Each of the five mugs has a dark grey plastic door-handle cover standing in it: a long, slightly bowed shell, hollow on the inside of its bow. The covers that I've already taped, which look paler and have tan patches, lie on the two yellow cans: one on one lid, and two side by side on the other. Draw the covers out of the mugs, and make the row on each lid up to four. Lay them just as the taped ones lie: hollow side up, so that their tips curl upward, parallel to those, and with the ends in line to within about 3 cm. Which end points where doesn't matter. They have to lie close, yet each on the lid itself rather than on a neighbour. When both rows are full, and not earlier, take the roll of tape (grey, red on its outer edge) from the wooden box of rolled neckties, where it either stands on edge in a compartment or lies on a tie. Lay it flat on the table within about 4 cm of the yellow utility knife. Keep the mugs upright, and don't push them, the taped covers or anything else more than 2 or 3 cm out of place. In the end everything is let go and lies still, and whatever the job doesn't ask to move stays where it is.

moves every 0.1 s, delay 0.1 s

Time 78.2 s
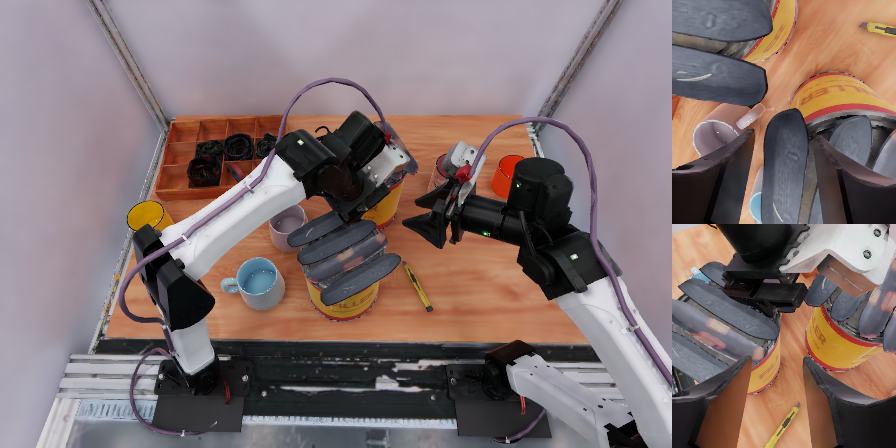C559 R529635338417528549549495587041 L506660353535587535555511417048

L500499500500500500493
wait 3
L498492500
L496485501
L490471499
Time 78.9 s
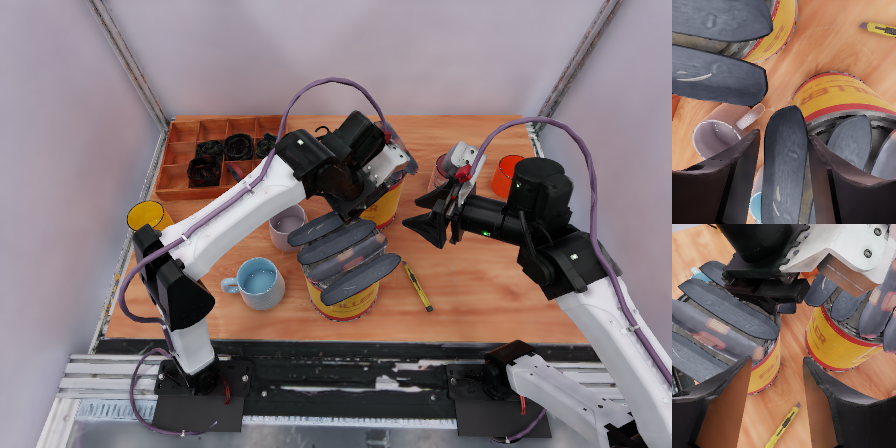C559 R529635338417528549549495587041 L506659353536586536555511417040

L484464497
L474479505497493503500
L466498515495485504500
L458518525493478506500
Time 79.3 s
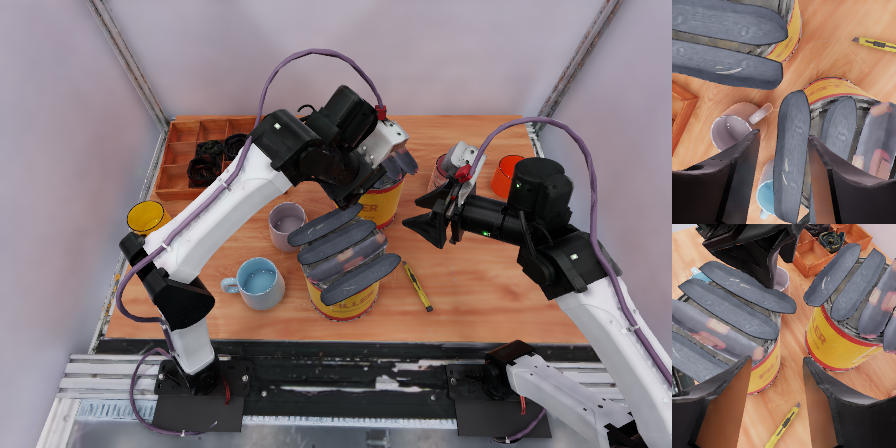C559 R529635338417528549549495587041 L504645354540582540557512419040

L457523529492474505500
L459525530493474504500
L461528529494473503500
L462531529494473503500
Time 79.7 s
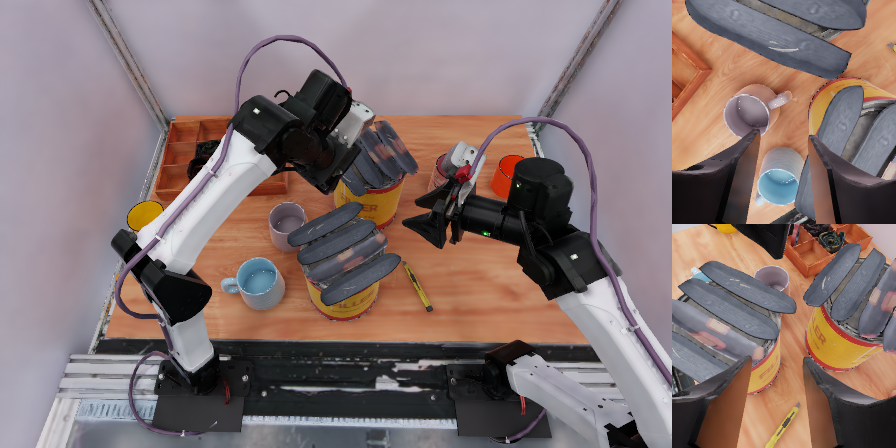C559 R529635338417528549549495587041 L493646362530584545574509434040

L464531531496473502500
L466528533498472501500
L466529535499472500500
L465531535499472500500
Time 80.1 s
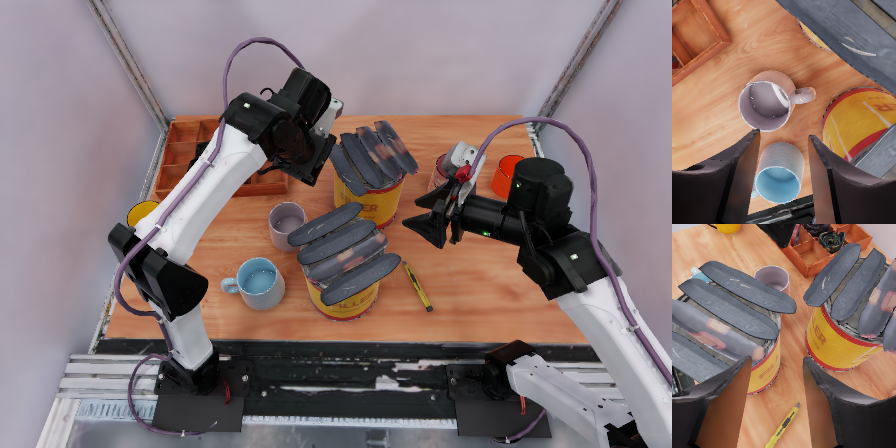C559 R529635338417528549549495587041 L482652369517586548589508454040

L465533535498472500500
L464534535498472500500
L465536535498472500500
L464539533498472501500
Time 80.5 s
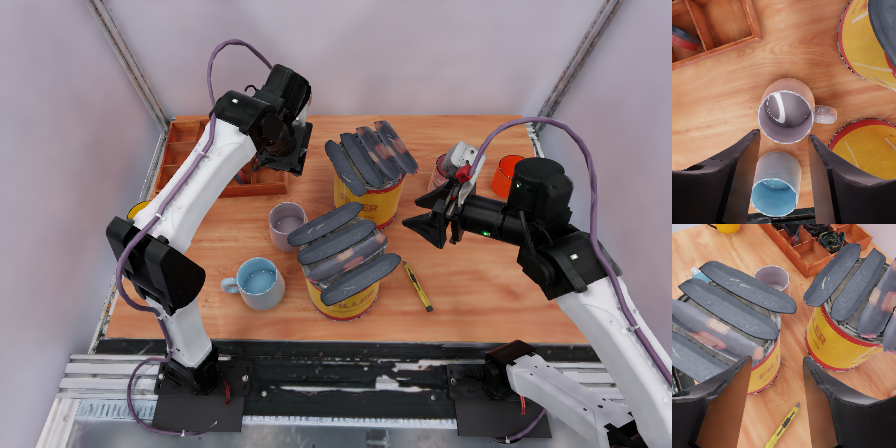C559 R529635338417528549549495587041 L472657378506586551598505479040

L463540532498472501500
L462540531498472501500
L461540531498472500500
L459540530498471500500
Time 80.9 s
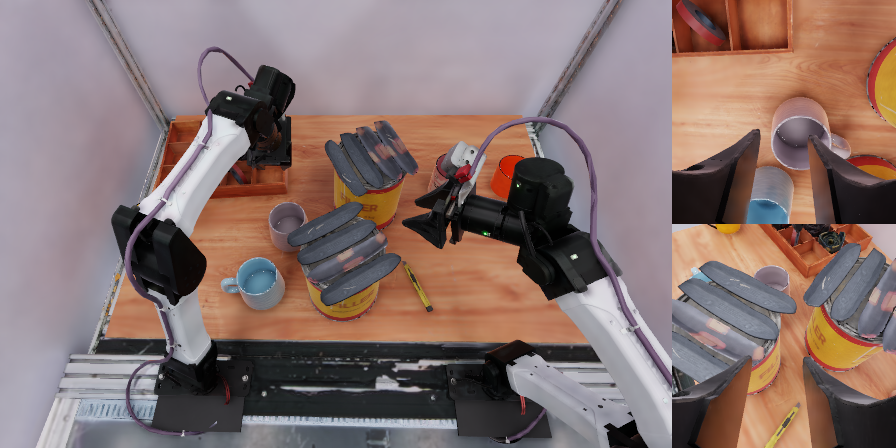C559 R529635338417528549549495587041 L462664386495586551600504504040

L459541529499471500500
L458541527499471500500
L459541527499472500500
L469534519498479501500
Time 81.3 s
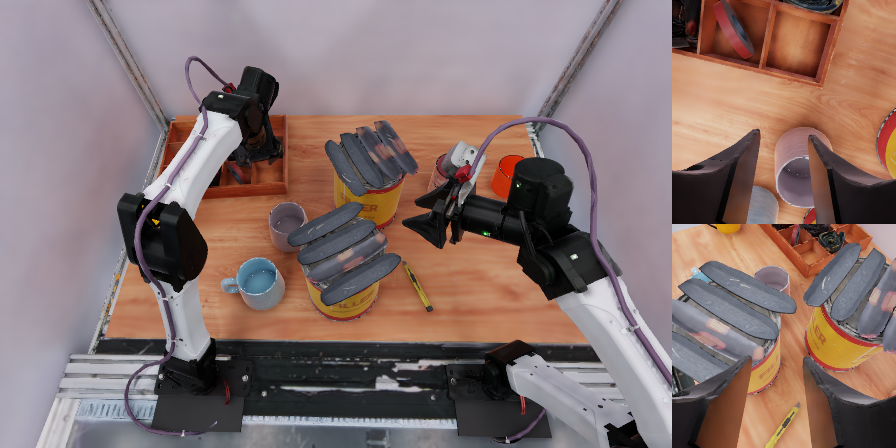C559 R529635338417528549549495587041 L451671394484586549595501530040

L470533517498481501500
L473528516499482501500
L472525517500482501500
L475521514500486502500
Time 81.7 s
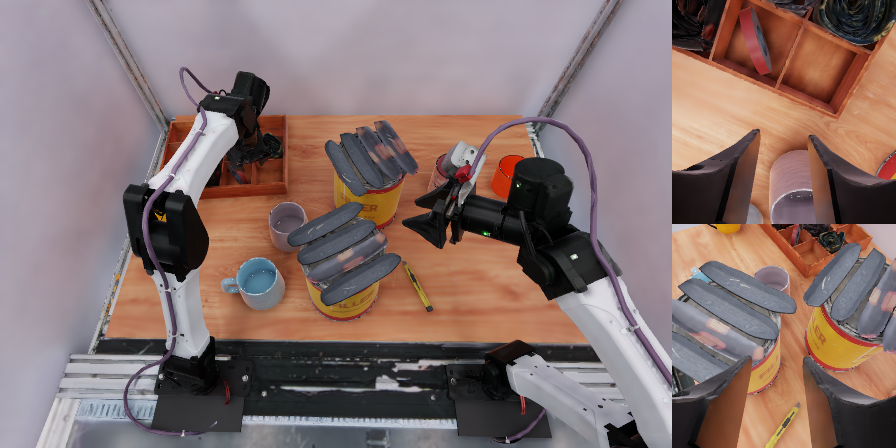C559 R529635338417528549549495587041 L445678398477587544588500547040

L478519513500487502500
L481517511500489502500
L481517511500490502500
L480518511499490503500
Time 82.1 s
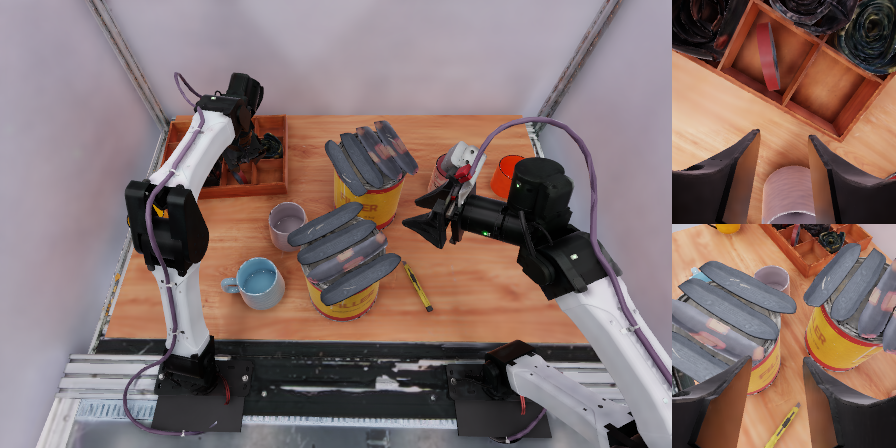C559 R529635338417528549549495587041 L441681401473587542583498556040

L480517510499491503500
L482516509499491503500
L483516507498492502500
L482516507498492502500
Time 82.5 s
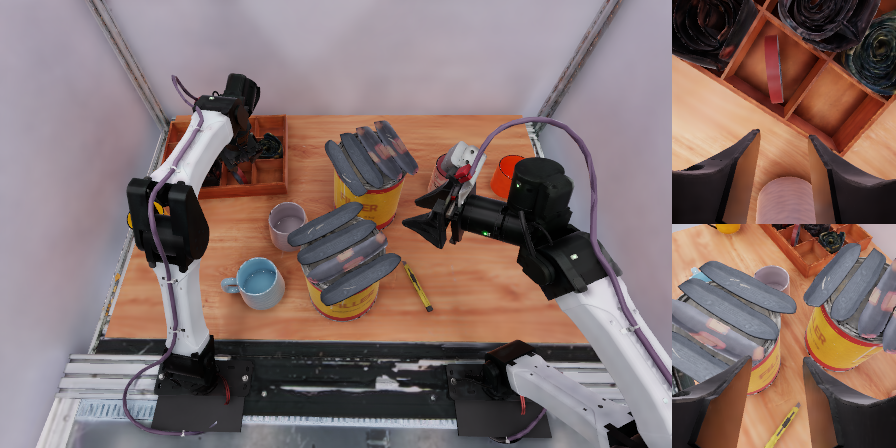C559 R529635338417528549549495587041 L438683403471586541579497561040

L483515506498493503500
L485515503498495503500
L488514502497496503500
L489513502497497503500
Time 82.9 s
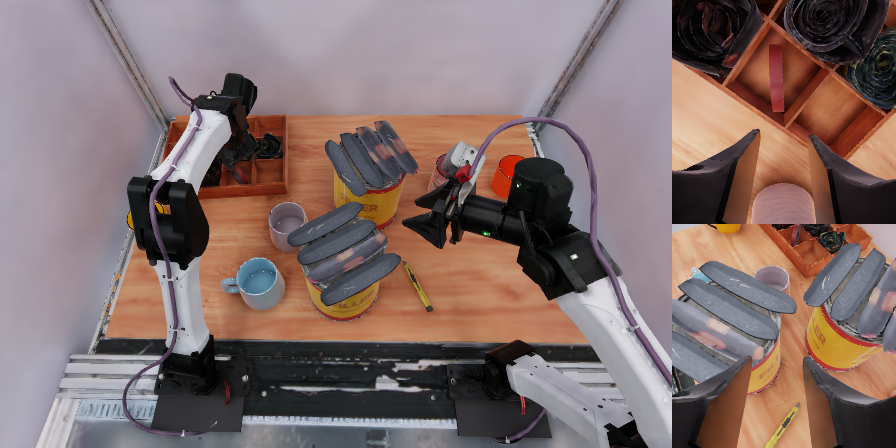C559 R529635338417528549549495587041 L436684404470586541577496564040

L489513501497497503500
L489513501497497503500
L490512500497498503500
L493508500498498503500
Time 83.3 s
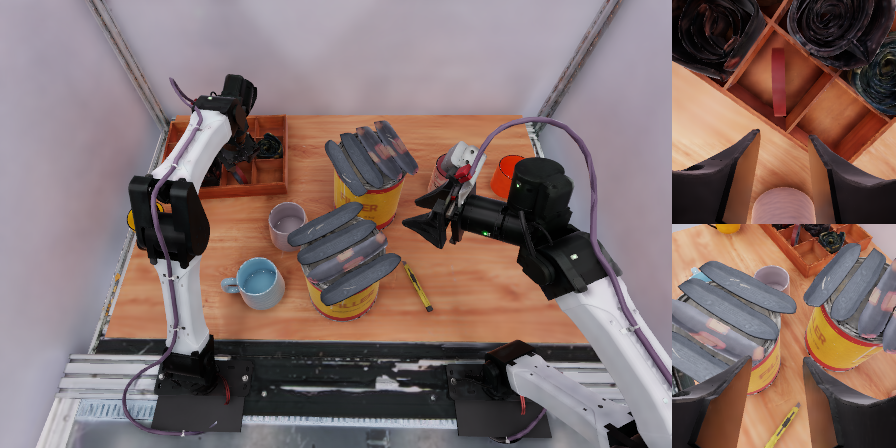C559 R529635338417528549549495587041 L435686405468586539576498565040

L497502500
hold
L501497500
L501499499
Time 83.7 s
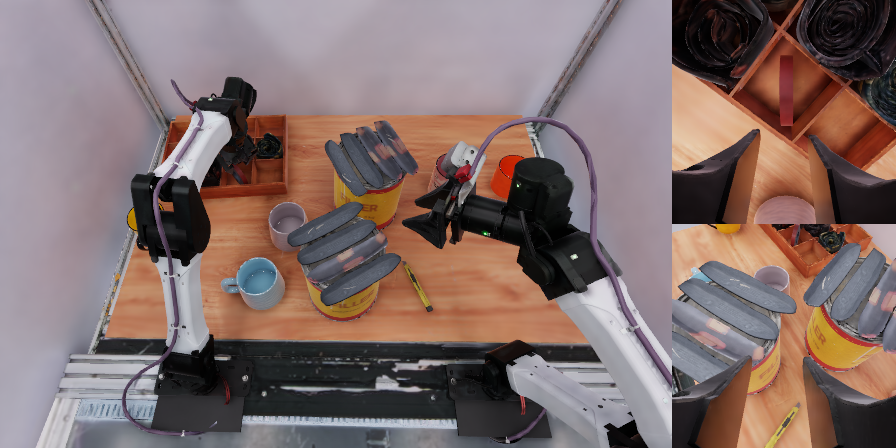C559 R529635338417528549549495587041 L433687405466586538575500566040

L502500498
L502500498
L501500498
L501500498
L501500498
L501500498
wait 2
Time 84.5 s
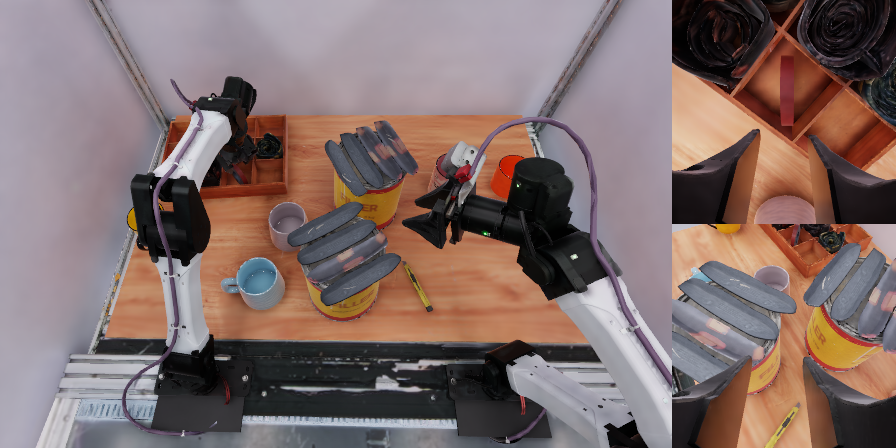C559 R529635338417528549549495587041 L433687405466586538575500566040

hold
L498509504500500499500
L496515508501499498500
L495519510
L495523512
L494526510
L494525509
L496522508
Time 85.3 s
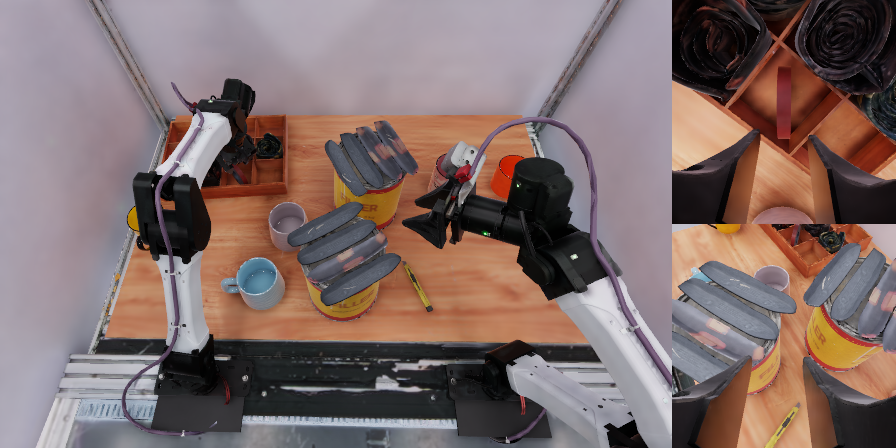C559 R529635338417528549549495587041 L432690407465586538574500567040

L497519508
L497519507
L497519507
L496519506
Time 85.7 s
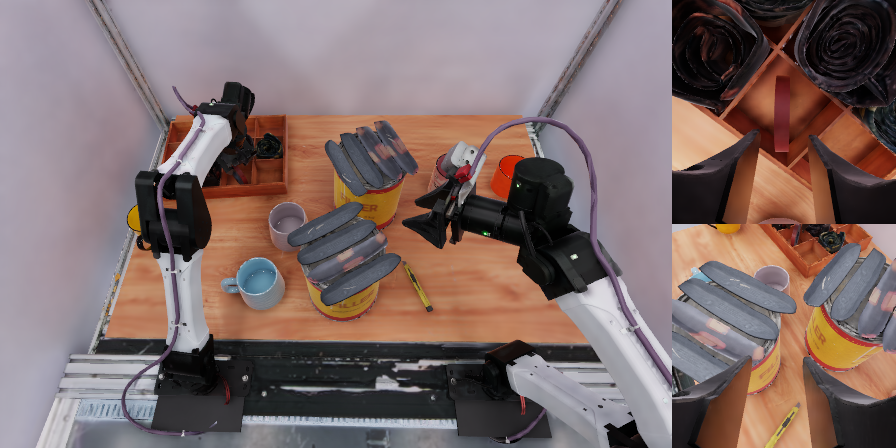C559 R529635338417528549549495587041 L431693409465585538573499568040

L497517505
L498515503
L499513502
L499512502
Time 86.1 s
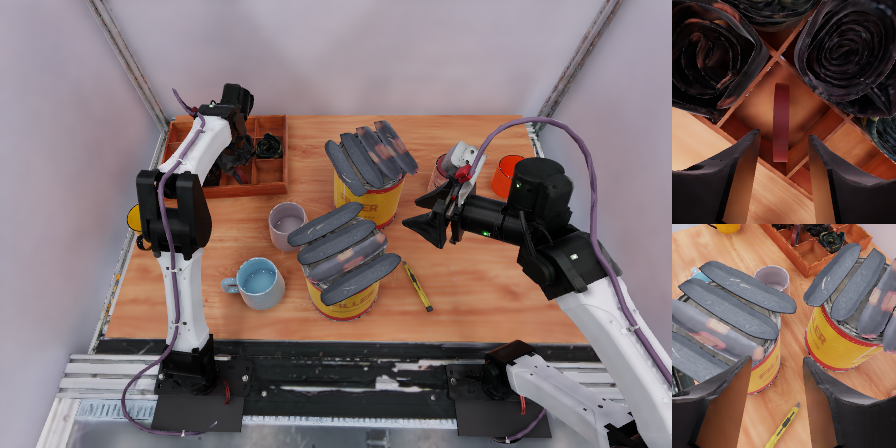C559 R529635338417528549549495587041 L430695410465585539573499569040

L500512501
L499511501
L499511501
L499508501
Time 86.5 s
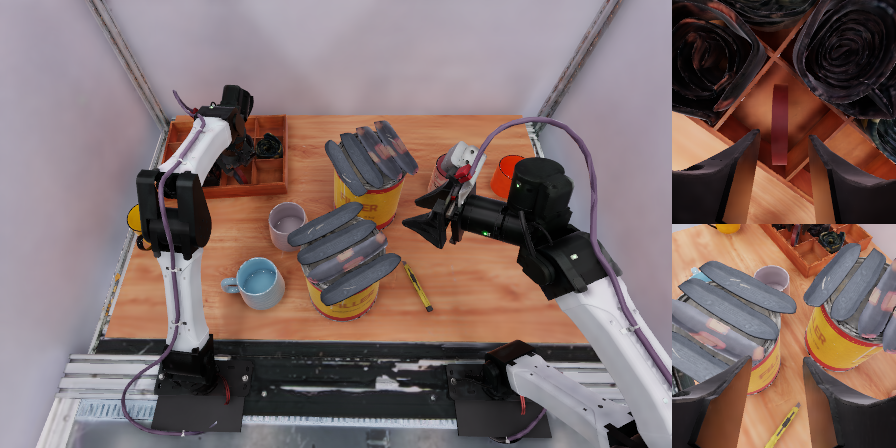C559 R529636338417528549549495587041 L430696410466586538573498568040

L500503501
hold
L501498500
L501498500
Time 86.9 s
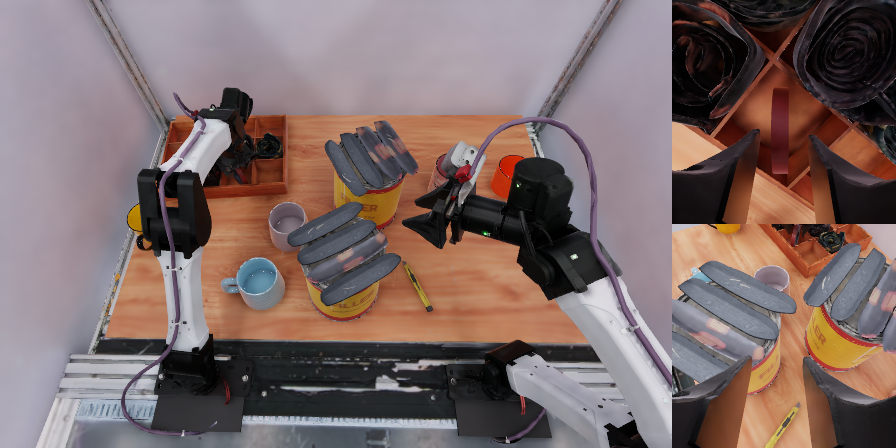C559 R529636338417528549549495587041 L430698410467586538574499567040

L501498500
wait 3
L500498500
hold
hold
R500500500500500500540 L500498499500499500460
R500500500500500500540 L500498500500499500460
R500500500500500500534 L500498500500499500475
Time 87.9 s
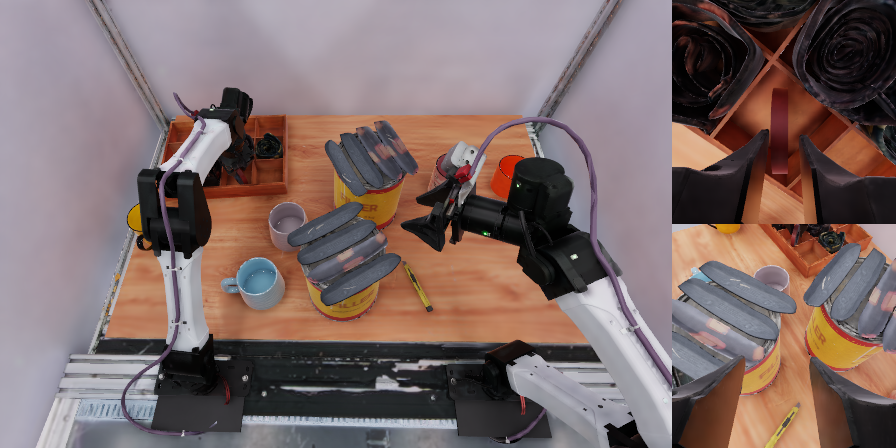C559 R529636338417528549549495587065 L430698410467586538574499567019

R500500500500500500507 L500498500500499500489
L500498500500499500489
L500498500500499500489
hold
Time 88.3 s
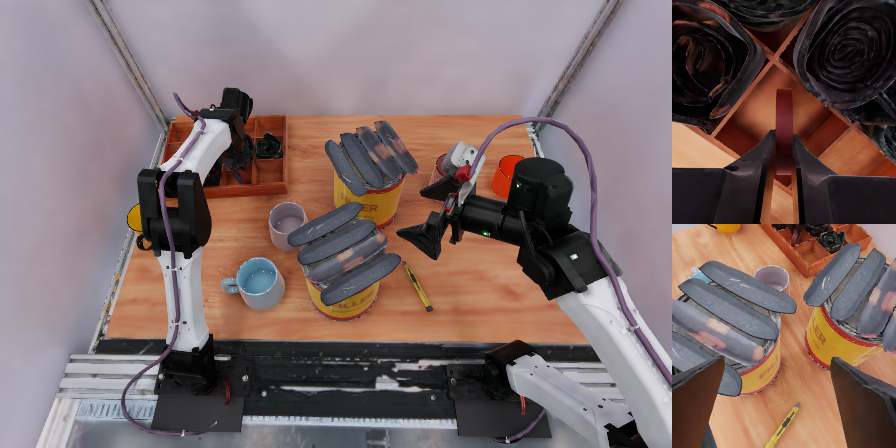C559 R529636338417528549549495587085 L430698410467586538574499567012

hold
R499500499 L500488501
R499500498500499500500 L500479501
R498500497 L500467501
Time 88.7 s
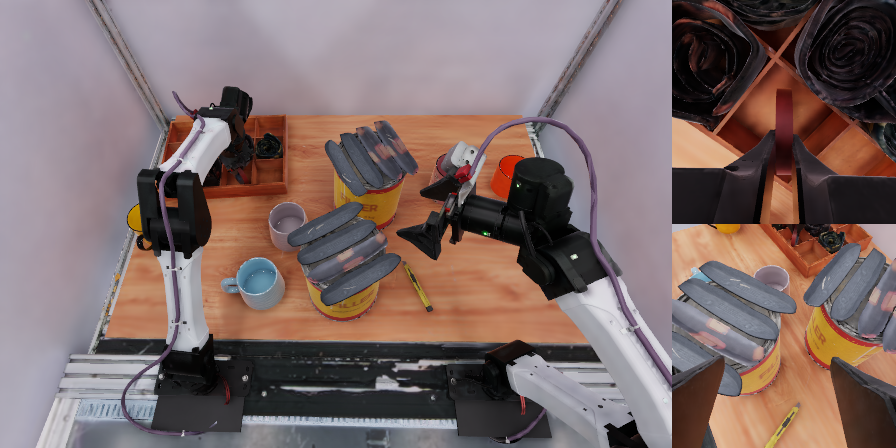C559 R529636338417528549549495587085 L430697410467587538574499567012

R498500496500498500500 L500459499
R497499495 L499458495497500500490
R498499495500497500500 L498462489494500501490
R497499494500497500500 L509473480491505498490
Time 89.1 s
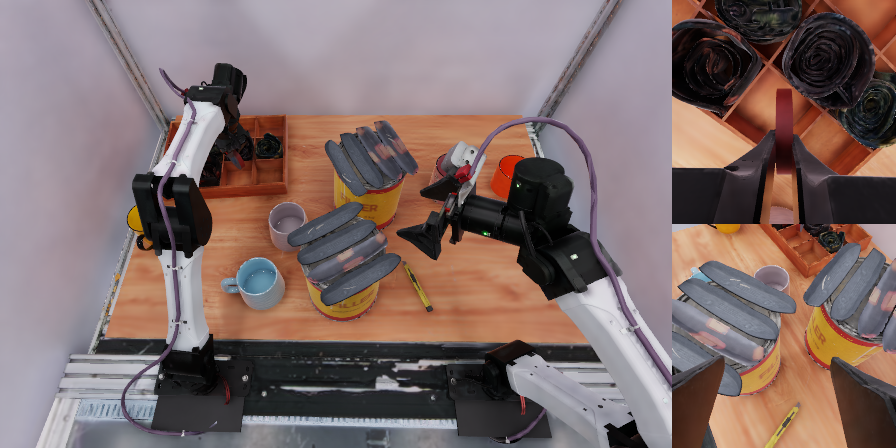C559 R529636338417528549550495587085 L430681413467585542574495567012

R497499494 L520482471490510494490
R496498493500496500500 L527489467489513492490
R497498493500497500500 L534484468492516489490
R496498493501496500500 L540473469495519487490
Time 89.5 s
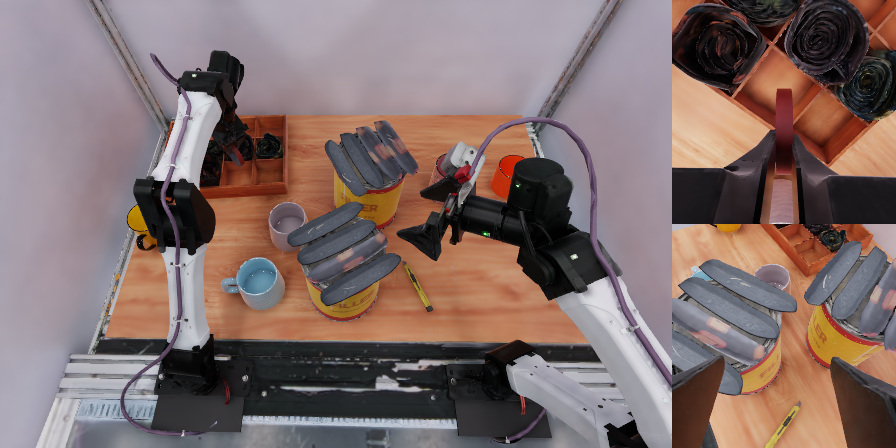C559 R529636337417528548549496587085 L433676409473589537576496565012

R496497493501496501500 L539466470498519487490
R495496492501496501500 L536464471500518487490
R495496491501495501500 L533467474500517488490
R494497491501495501500 L532472474499516488490
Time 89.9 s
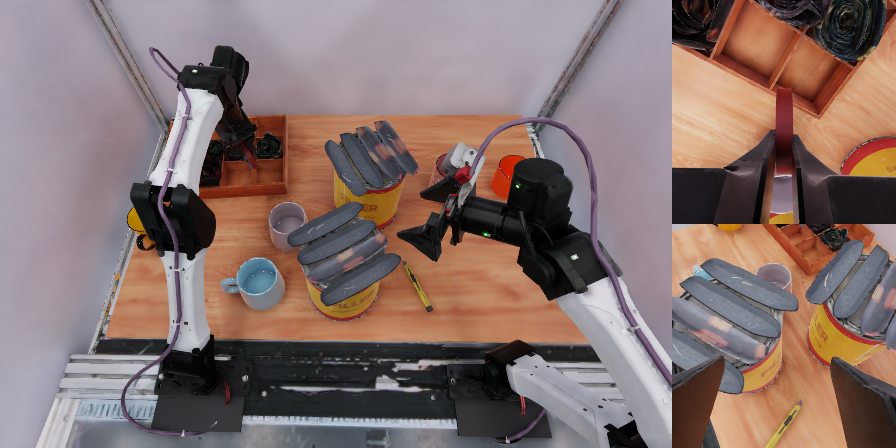C559 R529636337417528548549496587085 L443669402488592538583489554012

R494497490501495500500 L532476475499516489490
R494497490501495500500 L532475475499516488490
R494497490501495500500 L533471475501516488490
R494497491501495500500 L532468474502516487490
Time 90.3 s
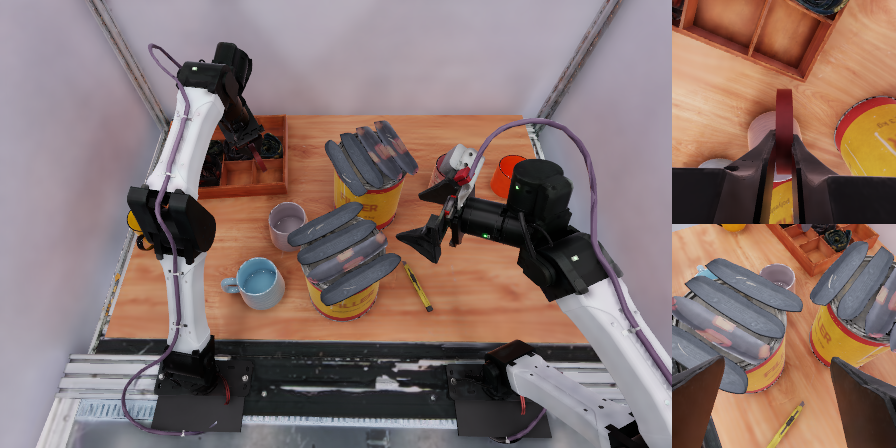C559 R529636336416528547548496588085 L451666397501594535587482545012

R494497491501495501500 L532467474502517487490
R494496491502495501500 L535466471502518486490
R495496491502495501500 L538466468502519485490
R495496491501495500500 L540465467502519485490
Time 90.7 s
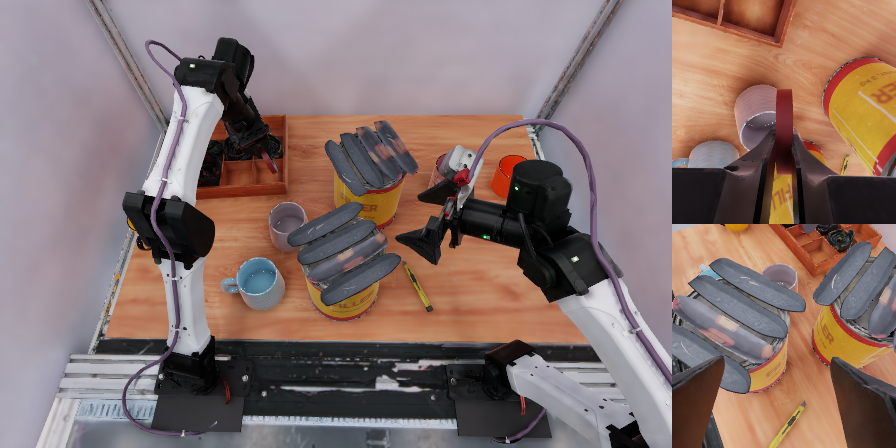C559 R528636335416528546547496588085 L459660391514593534590474536012

R495497491501495500500 L541463465503520484490
R494498491501495500500 L540464463502520484490
R494497492501495500500 L538466465502520484490
R494496492502495500500 L538468463502520484490
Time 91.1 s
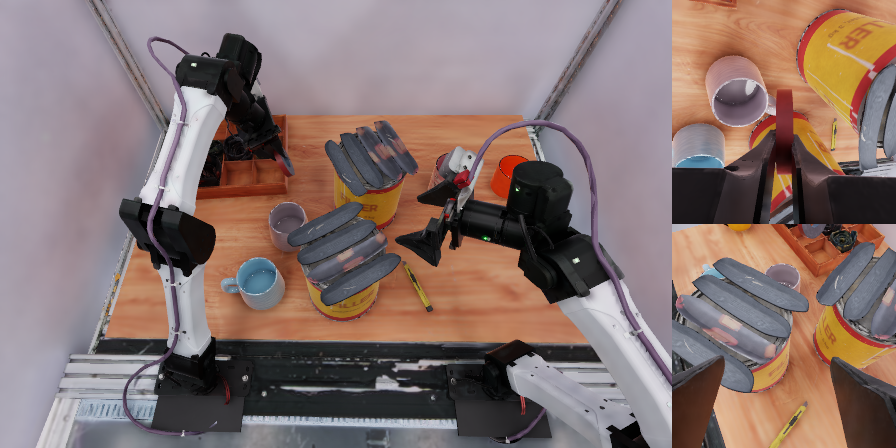C559 R528636334415528545546496589085 L470653383530590531590463523012

R495496492502495500500 L539468462502520484490
R495496492502495501500 L538468462503520484490
R495496492501495501500 L538470459503520483490
R494496491501495501500 L538473458502520483490
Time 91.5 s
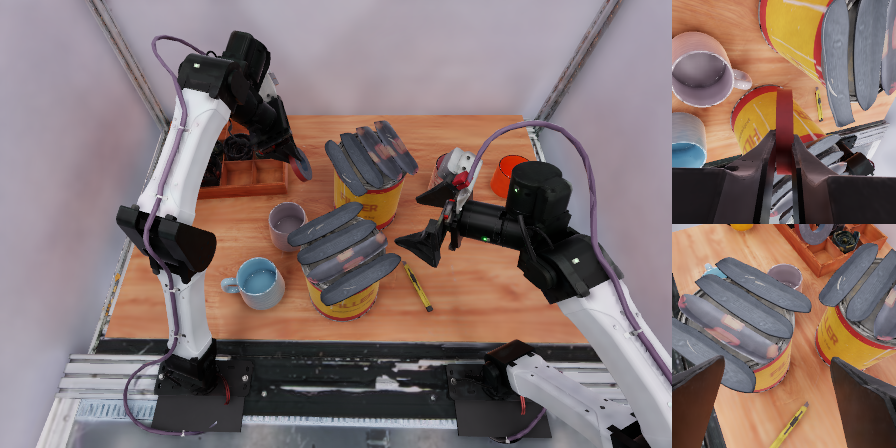C559 R528636334415528544545496589085 L480646375544586526587452510012

R494496491501495500500 L537475461502519483490
R494497491501495500500 L540474465504520482490
R495496491501495500500 L541476465504520482490
R496496492502496501500 L540478464504520482490
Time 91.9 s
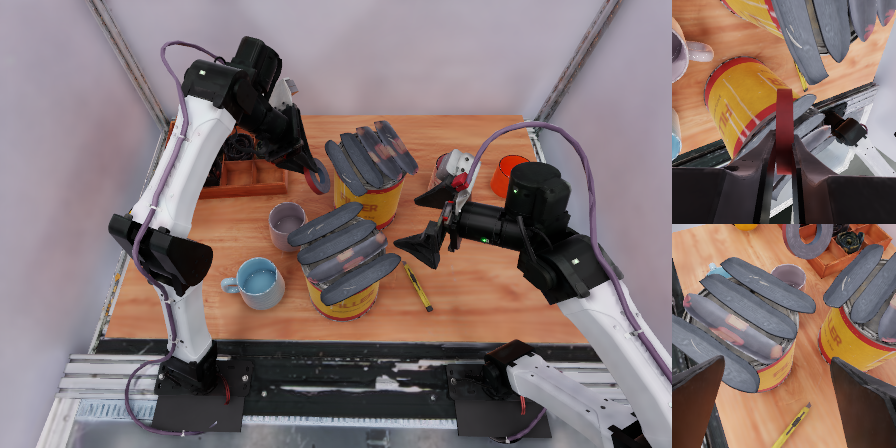C559 R527636333414529543544497590085 L489642364556581517582443499012

R496495493502496501500 L541480463505520481490
R496495493502496501500 L541481463505520481490
R495496494502496500500 L539481465505519481490
R495496494502496500500 L531482475506515483490
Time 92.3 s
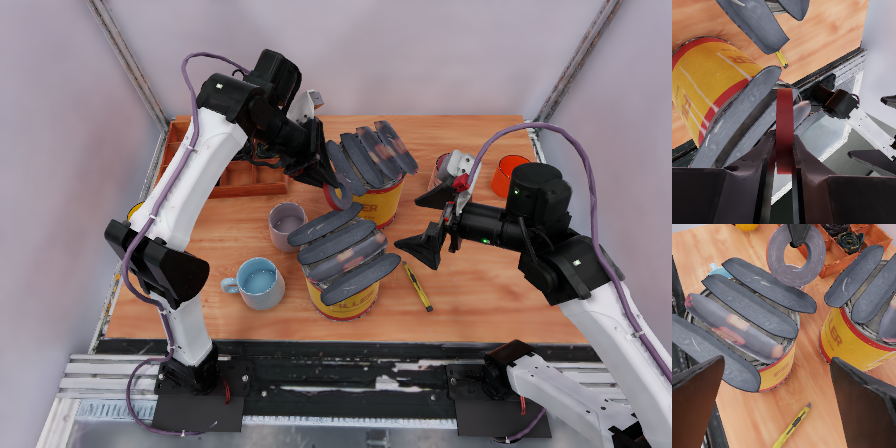C559 R527636332414528543543497590085 L499640354566574507575435488012

R496496495502497500500 L526485478505513484490
R498497497 L522486480504511485490
R500497499 L522486480504511486490
R500497499 L521485480504510486490
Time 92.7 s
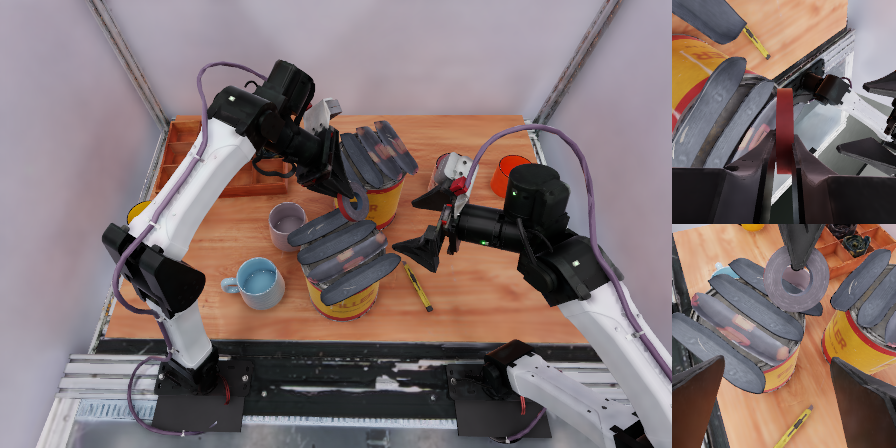C559 R526636331413528540541496591085 L506640348572569502568429481012

R500497499 L519486482503509487490
R500497500 L515487484503508488490
L513486486502507489490
R500498501 L513486486502507489490
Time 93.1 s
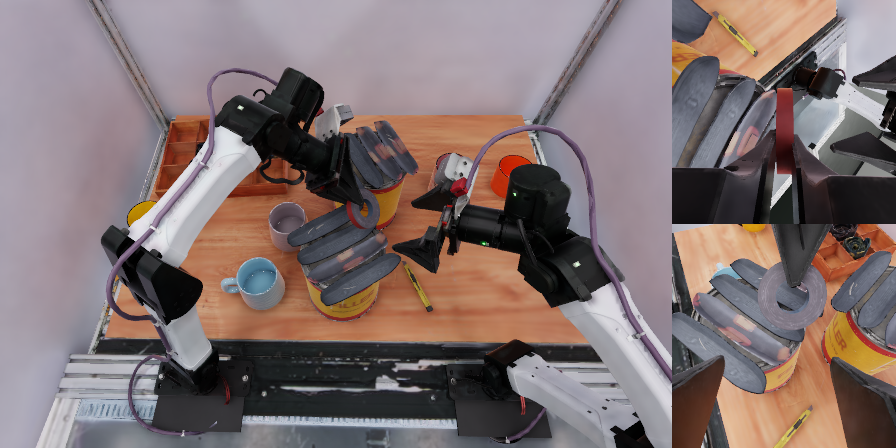C559 R526635331413528540541495591085 L510640345576565499563426477012

L512487485502507490490
L512487485502507490490
L509487487502507491490
L507487489502506491490
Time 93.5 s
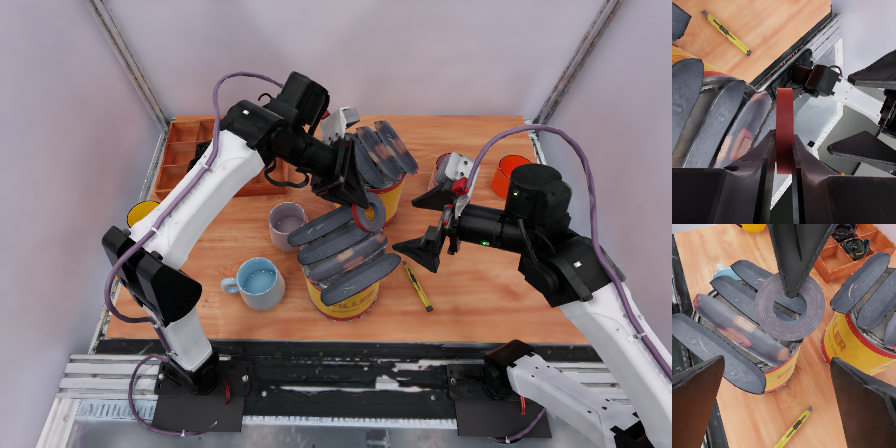C559 R526635331413528540541495591085 L512640343577563497561425475012

L505487490502505492490
L504488491502505492490
L504488491502505492490
L504488491501505493490
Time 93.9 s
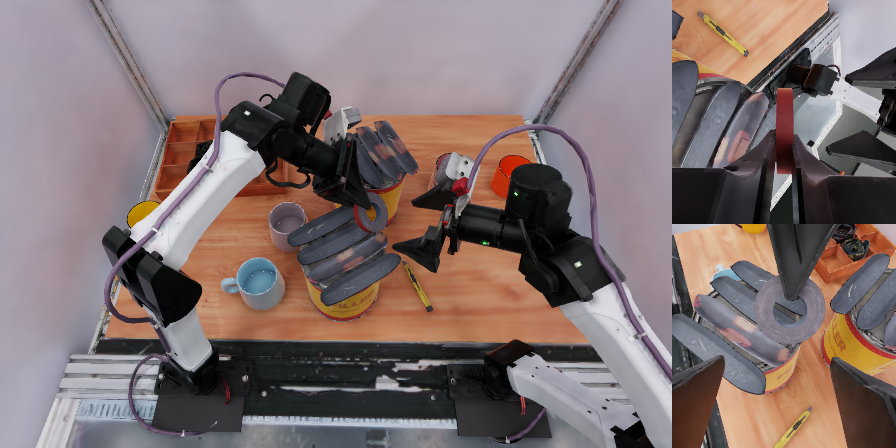C559 R526635331413527540540495591085 L513640343578562496559424474012

L503488492501504493490
L503491494501503495490
L502495497501502497490
hold
